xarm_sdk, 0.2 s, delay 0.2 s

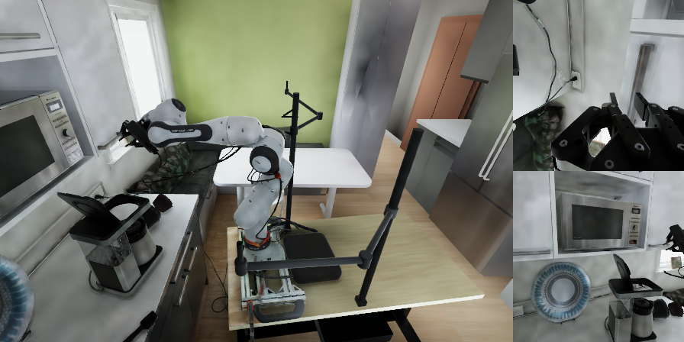R 574 -183 537, 82 -22 -53, 54 -1 84, 31. Camera 79 891 976, -8 -86 -50, -100 9 0
arm.set_servo_cartesian([573.8, -182.6, 537.0, 121.9, 6.1, 79.0])
arm.set_gripper_position(302)

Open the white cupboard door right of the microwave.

arm.set_servo_cartesian([593.0, -195.9, 562.6, 124.5, 4.7, 77.2])
arm.set_gripper_position(362)
